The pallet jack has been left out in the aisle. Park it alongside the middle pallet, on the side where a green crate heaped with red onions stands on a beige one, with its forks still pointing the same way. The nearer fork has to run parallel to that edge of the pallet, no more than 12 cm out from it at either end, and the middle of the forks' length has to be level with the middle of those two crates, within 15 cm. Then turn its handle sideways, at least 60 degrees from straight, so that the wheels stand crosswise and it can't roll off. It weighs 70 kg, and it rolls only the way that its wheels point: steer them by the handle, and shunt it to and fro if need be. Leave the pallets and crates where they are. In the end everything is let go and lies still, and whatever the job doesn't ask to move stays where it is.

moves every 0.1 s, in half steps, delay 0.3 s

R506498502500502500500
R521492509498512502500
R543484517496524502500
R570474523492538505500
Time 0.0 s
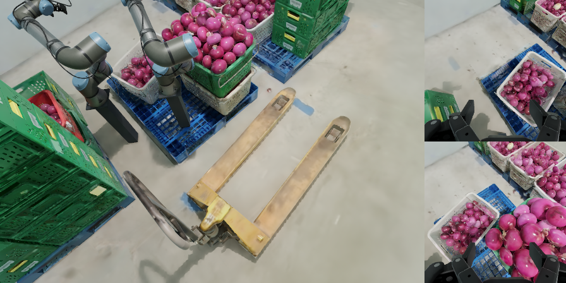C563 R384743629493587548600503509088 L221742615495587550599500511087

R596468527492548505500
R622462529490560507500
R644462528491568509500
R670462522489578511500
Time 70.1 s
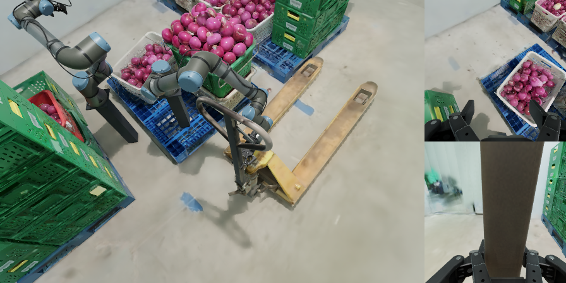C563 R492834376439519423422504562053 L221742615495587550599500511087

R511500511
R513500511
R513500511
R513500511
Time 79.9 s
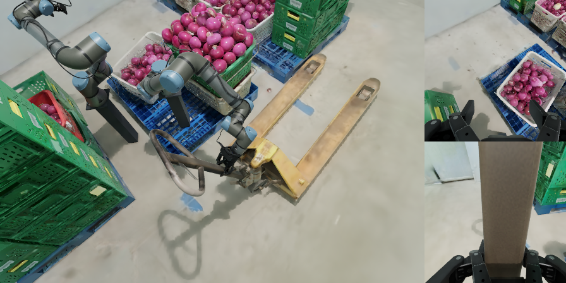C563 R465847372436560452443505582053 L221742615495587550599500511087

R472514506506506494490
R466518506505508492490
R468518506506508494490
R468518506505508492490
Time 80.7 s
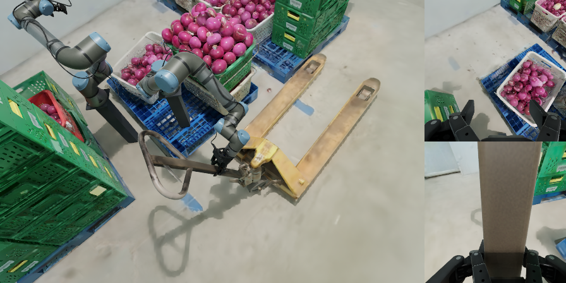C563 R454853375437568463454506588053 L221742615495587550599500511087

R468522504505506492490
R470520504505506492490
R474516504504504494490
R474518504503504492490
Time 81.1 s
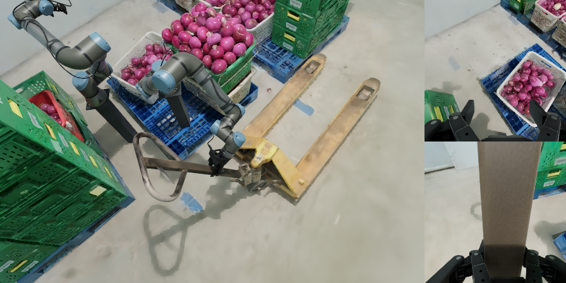C563 R450856375439571466457506590053 L221742615495587550599500511087

R474520502505504492490
R470524504505506492490
R470524504505504492490
R468526504505504492490
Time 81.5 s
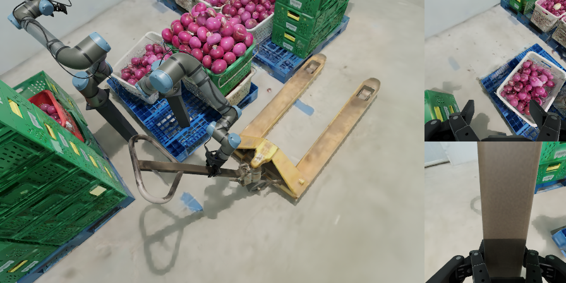C563 R446859376442575469459506591053 L221742615495587550599500511087

R474520504506504494490
R476520504506504494490
R476524504504504494490
R472528504505502492490
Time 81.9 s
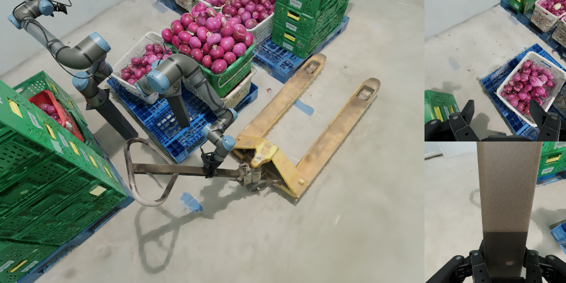C563 R442863376446579473462505592053 L221742615495587550599500511087

R474526504503502492490
R476526504506502494490
R478524504504504494490
R482520503504502496490
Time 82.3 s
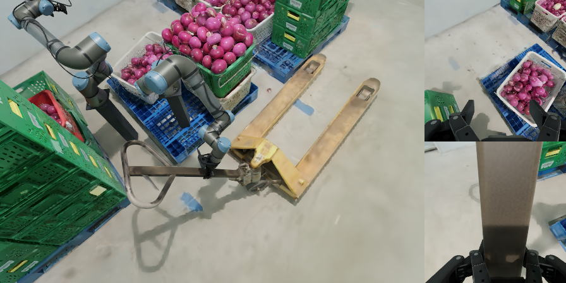C563 R439866376449582475464506593053 L221742615495587550599500511087

R482520503504502496490
R484518503504502496490
R484520503
R484520505504502498490
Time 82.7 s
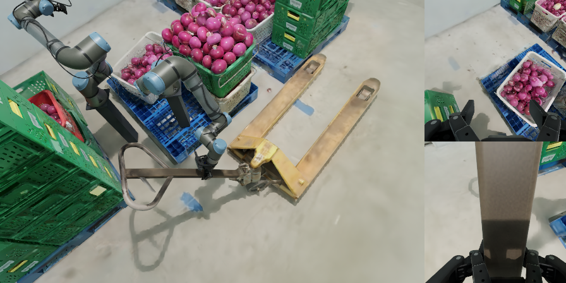C563 R436869376453585477465506594053 L221742615495587550599500511087

R486518505504502498490
R486516505
R486516505504500498490
R488516505
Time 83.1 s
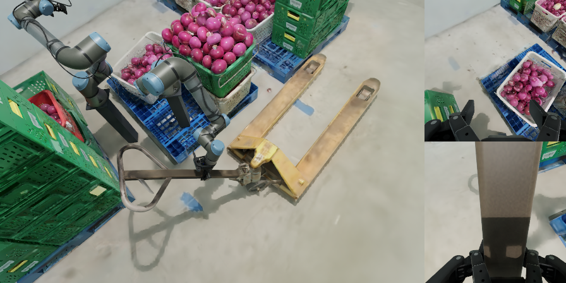C563 R435871376455586479466506594053 L221742615495587550599500511087

R488516505504500498490
R488514505
R488514507
R488514507502502500490
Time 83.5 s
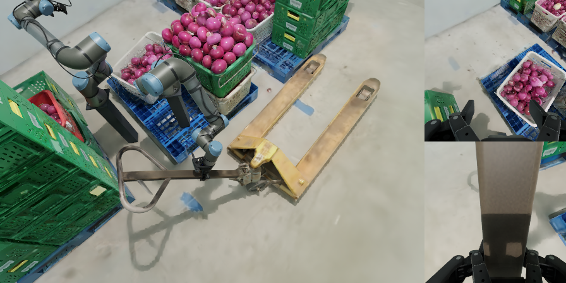C563 R434873376456588479466505594053 L221742615495587550599500511087

R488514507
R490514505502502498490
R490512505
R492512505
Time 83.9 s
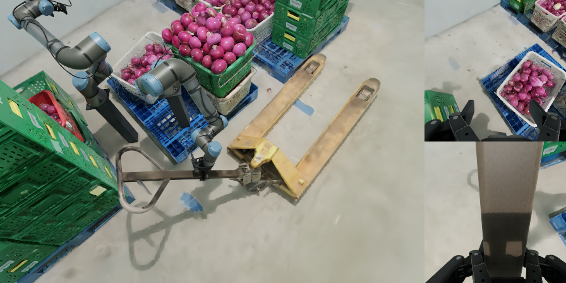C563 R433874376457588480467505594053 L221742615495587550599500511087

R492512505504500500490
R490512505
R490512505
R490512505502502498490
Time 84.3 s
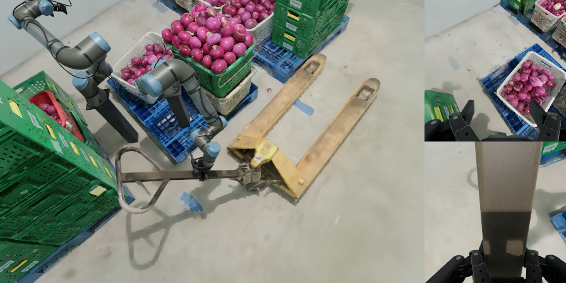C563 R432875376458589480467506594053 L221742615495587550599500511087

R490512505
R492512505
R494508504
R494508504
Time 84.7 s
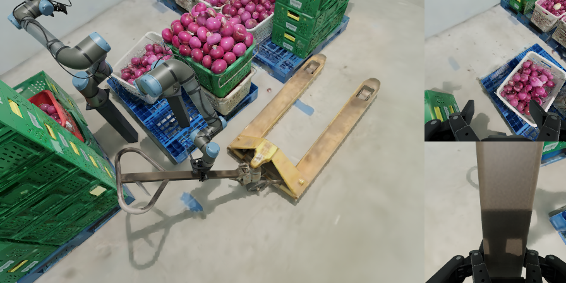C563 R432875376459589481467505594053 L221742615495587550599500511087

R494506504
R494506504
R494506504
R494506504
R494506504
R494506504
R494506504
R494506504
R494506504
R494506504
R494506504
R494506504
R492506505
R490506503
R488506503
R488506501
R486506501
R486506501
R486506501
R486506501
